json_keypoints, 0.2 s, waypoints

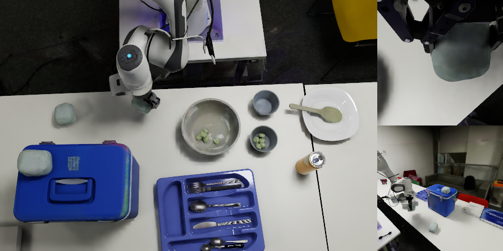R 362 -162 105, 0 -1 -100, -55 -84 1, 66. Camera 789 0 1248, -28 0 -96, 1 100 -1
{"arm": {"points": [362.5, -161.6, 225.3, 386.0, -126.4, 105.0, 338.6, -198.6, 105.6]}}

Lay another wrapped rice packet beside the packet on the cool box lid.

{"arm": {"points": [359.2, -158.7, 231.5, 371.8, -139.8, 111.4, 345.8, -178.8, 111.6]}}
